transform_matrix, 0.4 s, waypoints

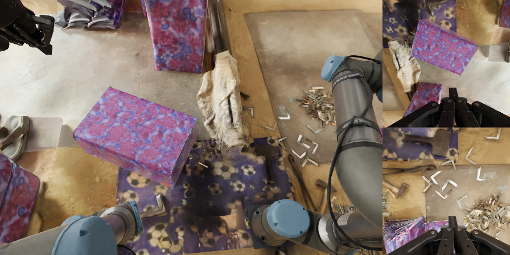R 381 -663 302, 0 -1 -100, 100 0 0, 0. L 320 250 734, 31 -4 -95, 6 100 -3, 0. Camera -84 -31 1069, 49 -3 -87, -7 -100 -1
right matrix: -0.003 1.000 -0.001 0.381 1.000 0.003 -0.006 -0.663 -0.006 -0.001 -1.000 0.302; gripper: 0.000
left matrix: -0.950 0.056 0.306 0.320 0.045 0.998 -0.045 0.250 -0.308 -0.029 -0.951 0.734; gripper: 0.000

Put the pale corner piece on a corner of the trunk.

right matrix: 0.250 0.968 0.002 0.394 0.968 -0.250 0.001 -0.653 0.001 0.002 -1.000 0.163
left matrix: -0.950 0.056 0.306 0.320 0.045 0.998 -0.043 0.250 -0.308 -0.028 -0.951 0.734
